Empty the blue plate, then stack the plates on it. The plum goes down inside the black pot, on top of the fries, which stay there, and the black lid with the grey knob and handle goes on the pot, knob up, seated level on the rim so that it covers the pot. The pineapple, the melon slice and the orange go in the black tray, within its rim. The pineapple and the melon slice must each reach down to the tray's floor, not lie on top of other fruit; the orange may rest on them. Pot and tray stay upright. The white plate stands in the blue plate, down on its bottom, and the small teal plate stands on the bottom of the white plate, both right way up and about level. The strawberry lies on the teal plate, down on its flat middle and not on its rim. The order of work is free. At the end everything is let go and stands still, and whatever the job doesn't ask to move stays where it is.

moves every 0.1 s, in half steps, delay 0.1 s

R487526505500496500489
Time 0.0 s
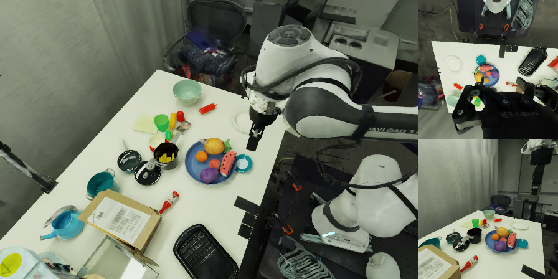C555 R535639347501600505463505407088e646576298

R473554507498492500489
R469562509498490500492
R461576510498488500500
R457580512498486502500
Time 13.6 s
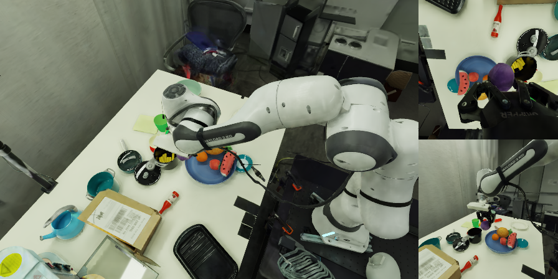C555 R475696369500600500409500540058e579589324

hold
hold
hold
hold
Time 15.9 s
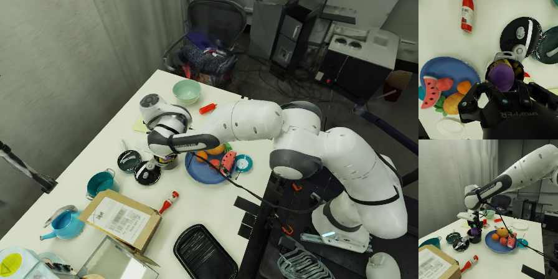C555 R453717380502600500408502540058e557616332

R481534510
R481536508
R481538508
R481538506
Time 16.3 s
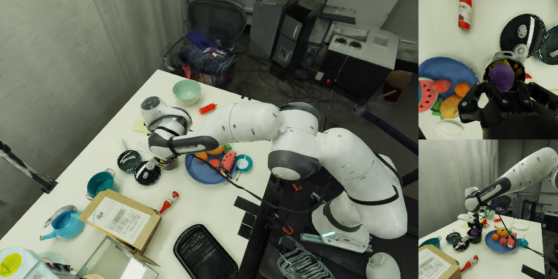C555 R453720380502600501408502540058e556618332

R481538508
R481536508
R483528508
R481522508
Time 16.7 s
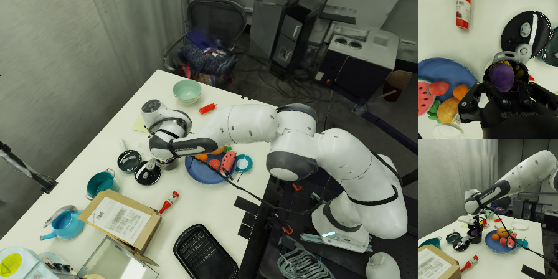C555 R453723380502600501408502540058e556619332

R481518508
R481514508
R481514508
R481514508
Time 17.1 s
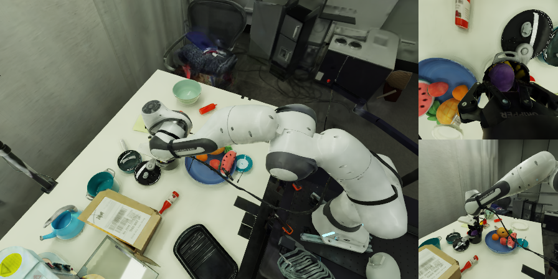C555 R453724380502600501408502540058e555620333

R485514509
R489512507
R494508503
R496502500
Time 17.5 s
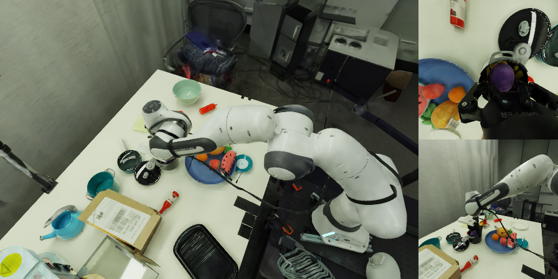C555 R451725381500600500409500541058e555622334

hold
R500496498
R502496500
R504498500
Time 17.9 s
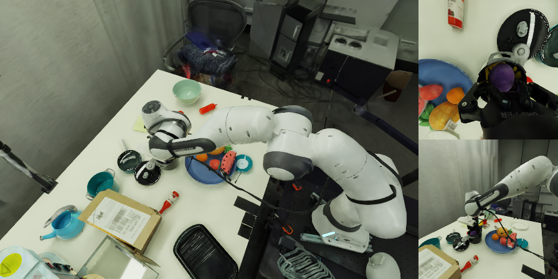C555 R450726381500600500409500540058e555623334

R506498499
R506500499
R506500499
R506500499
R506500499
R506500499
R506500499
R506500499
R506498499
R504498500
R504496500
R504496500
R504496500500500498514
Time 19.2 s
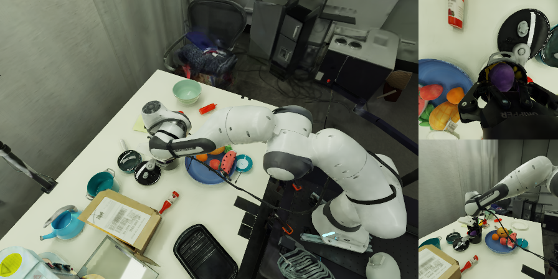C555 R450726381500600500409500540058e555623334

R504496500500500498510
R504496500500500498510
R504496500
hold
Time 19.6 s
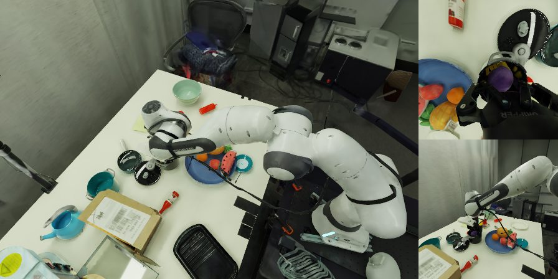C555 R450726381500600500409500540068e555623334

hold
hold
hold
hold
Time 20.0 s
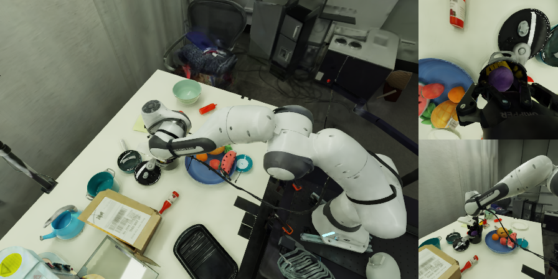C555 R451725381501600500408501540068e555622334

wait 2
R498480500
R498458500
R498422500
R496392498
R475390471505494511476
R455402447512488517476
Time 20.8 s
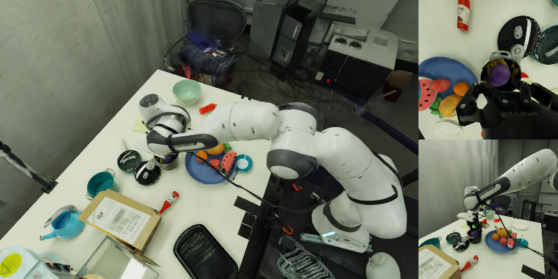C555 R450715381500600500408500540066e556618333

R445452426516482522479
R442496418518482524490
R448528422516482524500
R461534446512488519500
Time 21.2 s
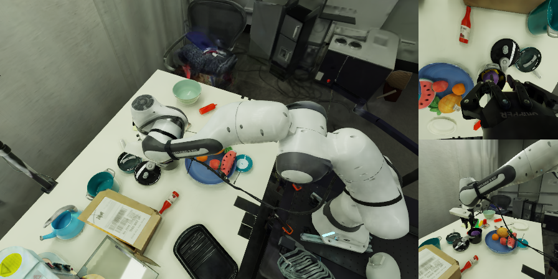C555 R442706370491599506405489531044e558612327

R468526459508492517500
R469512469507496515500
R469504471507498515500
R471500473507498515500
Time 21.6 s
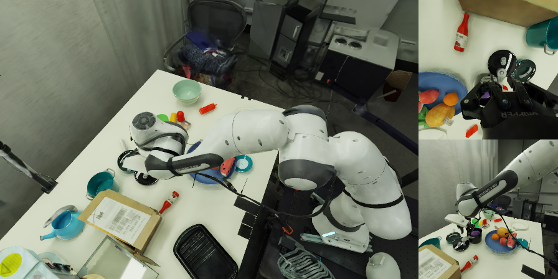C555 R438710363484598510404482524044e558611323

R472502475505498513500
R478502480503500510500
R480500484503502510500
R479500486503502510500
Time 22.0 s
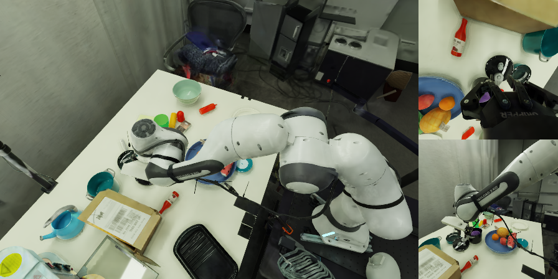C555 R435711358480597511405478521044e557611321

R479502486503502510500
R479502486503502510500
R481502490503502508500
R484500494501502508500
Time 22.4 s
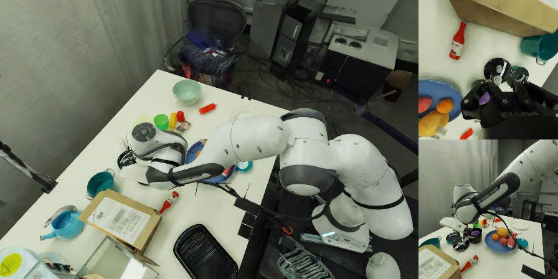C555 R433711356478597512405476519044e557611320

R486500499501504508500
R488500501501504506500
R490500501501504506500
R490500501501504506500
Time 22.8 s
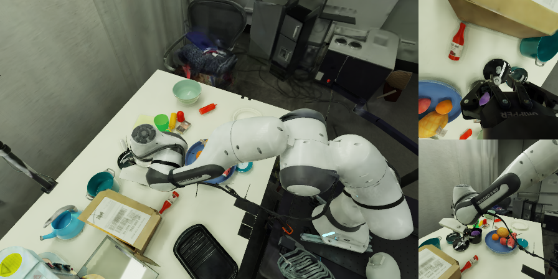C555 R433711356477597513405475519044e557611320

R490500501499504506500
R494502501
hold
hold
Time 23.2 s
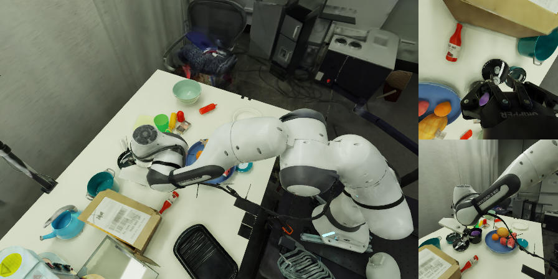C555 R432711356475596513406473520044e557611320

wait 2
R492526503
R485550507
R485552507
R479558510
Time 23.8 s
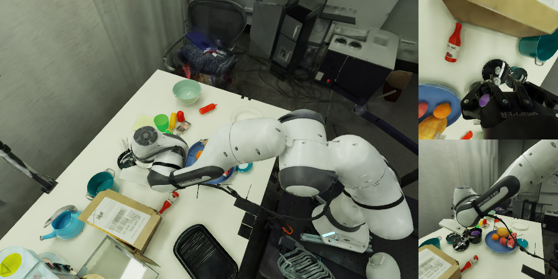C555 R432714356475596513406473520044e557612320

R475554511
R471548513498502500500
R471534509
R471530509
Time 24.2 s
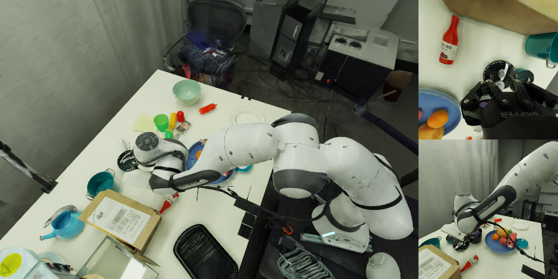C555 R431722357476596514406474521044e554617320

R473526507
R475524506
R477524506
R478520504
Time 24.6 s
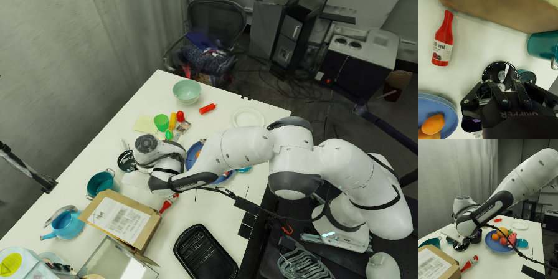C555 R430725357476596514406474521044e552620321

R479520504
R479522504
R479520504
R479516504
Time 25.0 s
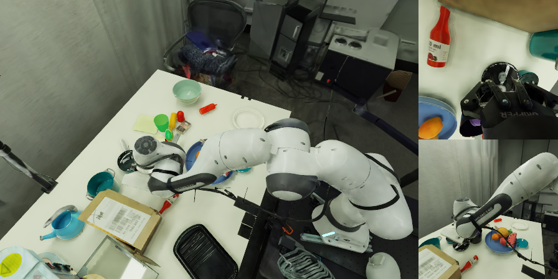C555 R429728358477596514406474521044e552622321

R481510504
R482506502
R484504500
R484504500
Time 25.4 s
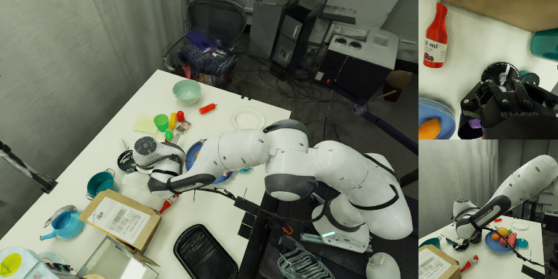C555 R428729358476596514406474521044e551624321

R488506499
R492506499498500500460
R496504498498498500460
R500500496498498500460
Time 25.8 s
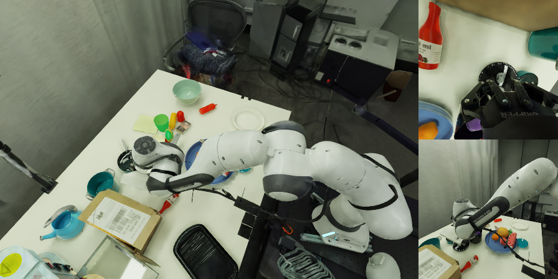C555 R426729359475596514406473522036e550625322

R504500496498498498469
R508502499500498498479
R508502499500498498480
R508502499500498498480
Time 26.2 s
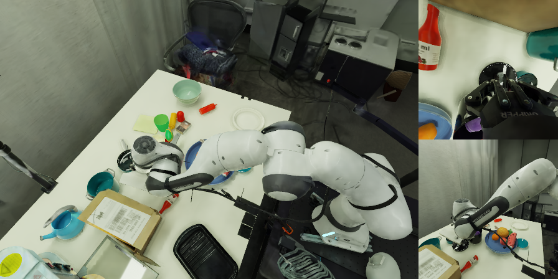C555 R426729358475596513406472522020e550626322

R508502499
R508502499
R506502499
R506502499
R506502499
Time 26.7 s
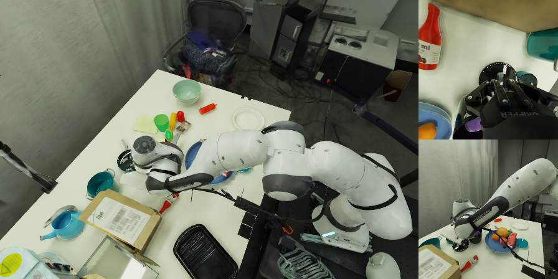C555 R426729358475596513406473521020e550626322

R506502499
R506502499
R506502499
R506502499
R506502499
R506502499
R506502499
R504494484500498498490
R501486472
R497470455500490498490
R490454441500484500490
R487424446500478502490
R490398459502474502490
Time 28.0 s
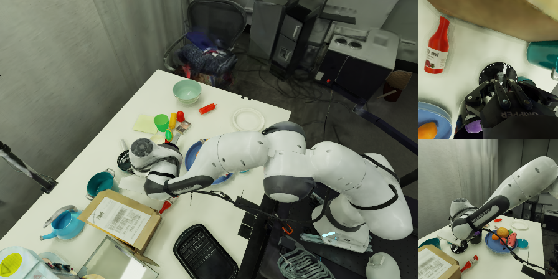C555 R426728352476596511405475516020e551624321

R500372482502482502490
R508356501502490502490
R529378527503496494490
R549408549501498486490
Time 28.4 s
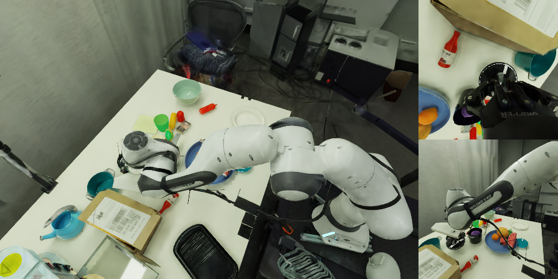C555 R425713349476597509404475508020e553618320

R556438560502498484490
R559464572502500482490
R559478576502500482490
R555484574504500484490
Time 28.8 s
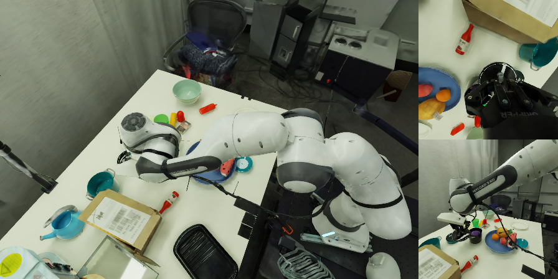C555 R434705357485599507401485507020e557613323

R549484571504500484490
R542482565505500486490
R532480558505500488490
R521478550507500493490
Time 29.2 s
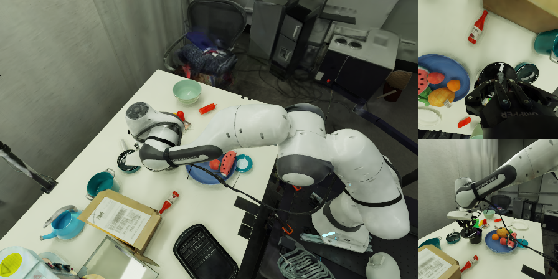C555 R443706366495600506400495507020e558612326

R514476544507500495490
R510478541508502497490
R506478539508502499490
R504478537508500499490
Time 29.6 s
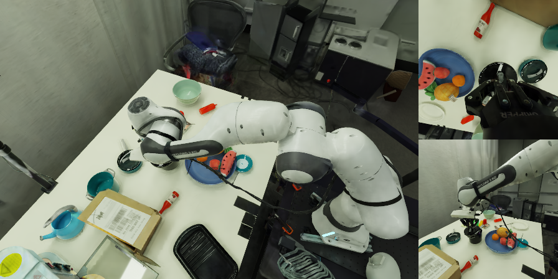C555 R447706370500600505400499507020e558612328

R504478535508500501490
R504478535508500501490
R504478535508500501490
R505478533508502499490
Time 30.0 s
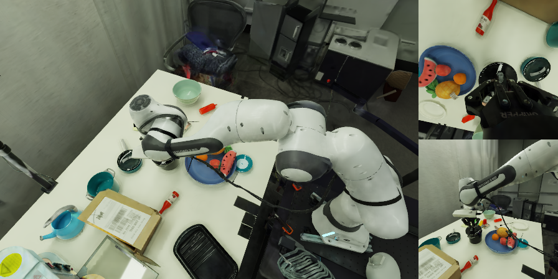C555 R449706372501600505400501506020e558612329

R503478526508502501490
R498478524508502501490
R496476520508500503490
R494476519508500503490
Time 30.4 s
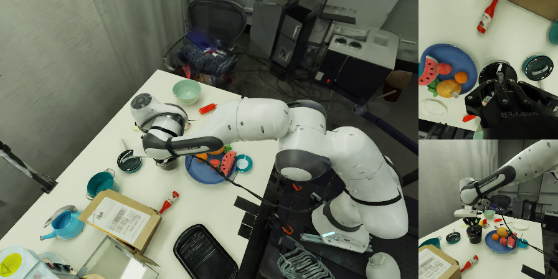C555 R450706373502600505400501507020e559612329

R494476519508500503490
R494478519508500503490
R494480517508500503490
R495486512506502501490
R495494508
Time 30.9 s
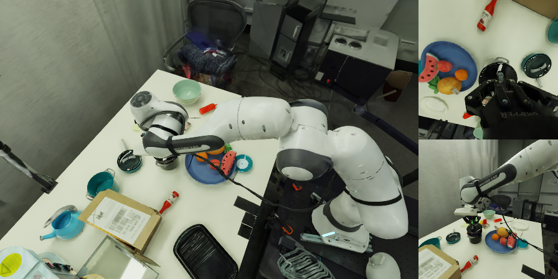C555 R450703375501600507400501506020e559611329

R496500502
R496504500
R496506498
R496506498
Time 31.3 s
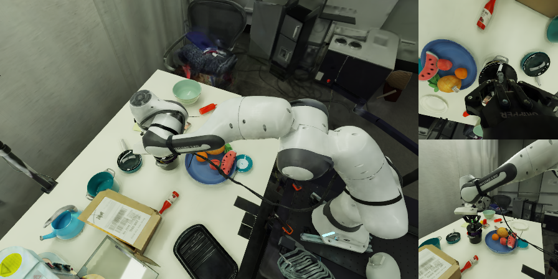C555 R449702376501600508400500506020e559611329

R496506500
R498504500
R498504502
hold
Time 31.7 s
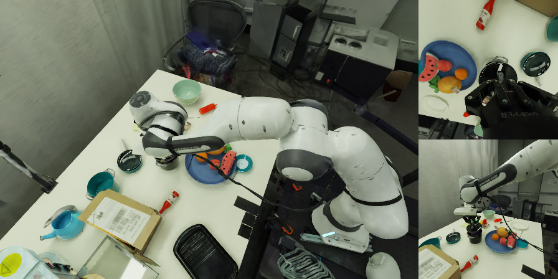C555 R449703376501600508400501507020e559611329

hold
hold
hold
hold
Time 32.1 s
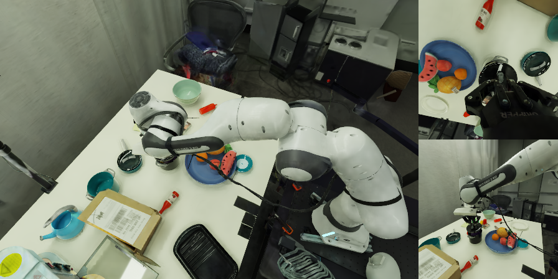C555 R449703376501600509400501507020e559612329

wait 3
R502510498496500504490
R504522498489500507490
R504528498487500511490
R502532498485500512490
R500530496487498513490
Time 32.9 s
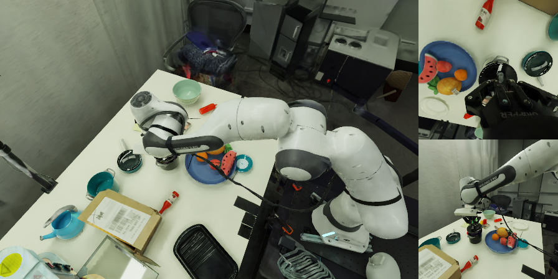C555 R450705376501600507400500509020e559612329

R499526494489496511490
R497518490491494509490
R495516487493494507490
R495518489493494507490
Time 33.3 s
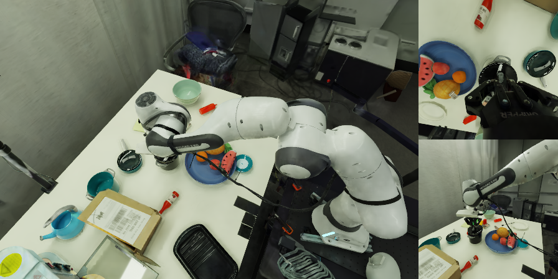C555 R450708377500600504400499510020e559612330

R495520491493494507490
R495524491493494507490
R495520493493494507490
R495514493493496507490
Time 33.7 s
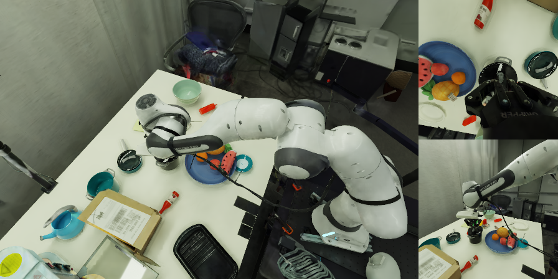C555 R450710377500600504400499509020e559613331

R495510493493496507490
R495510493493496507490
R495510493493496507490
R495508493493496507490
R499506494495496508490
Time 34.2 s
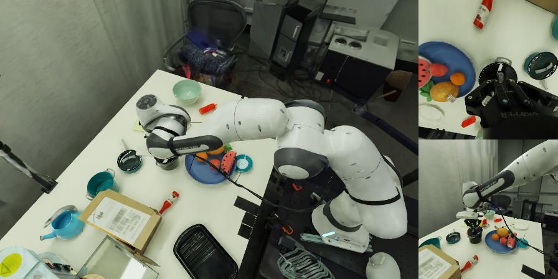C555 R450711376499600503400498509020e558613331

R500502496497496506490
R502498496
R505498494
R505498494
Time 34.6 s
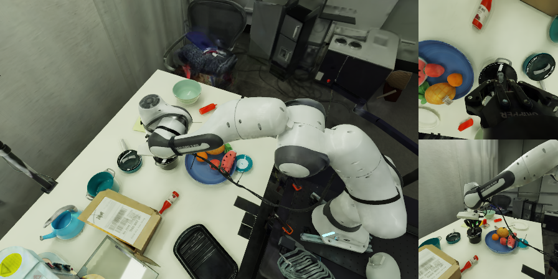C555 R449712376496600502400496507020e559613332

R505498494
R505498494
R504498496
hold
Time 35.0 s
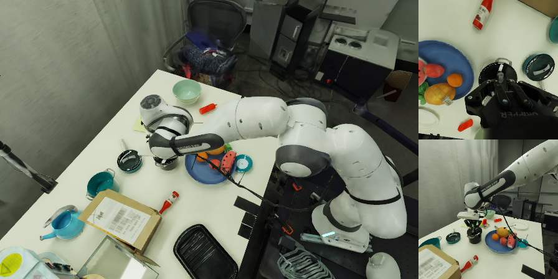C555 R449712376495600502400495507020e559612331

hold
hold
hold
R500500502
hold
R500502500
R500504500
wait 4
R500504502500502498520
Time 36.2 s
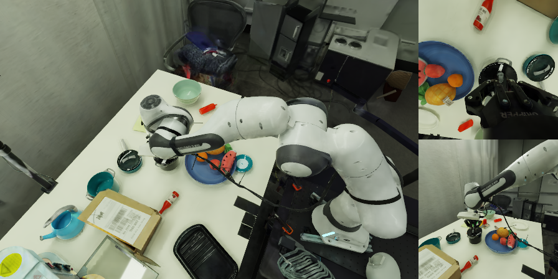C555 R449712376495600502400495507020e560612331

R500504502500502498520
R500504502500502498520
R500502502500502498512
hold
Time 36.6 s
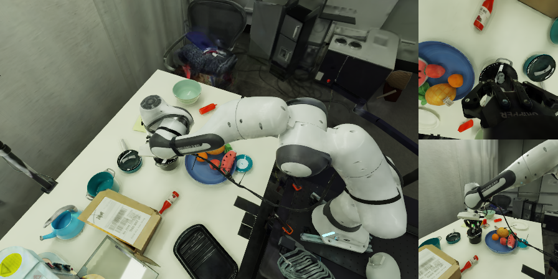C555 R450712375496600501400496507039e559612331

hold
R496498504
R496498504
R496498504
R496500504
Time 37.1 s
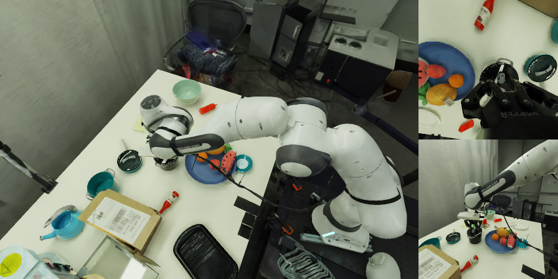C555 R450712375496600501400496507040e559612331

R496500502
R496500502
R498478500
R500456500
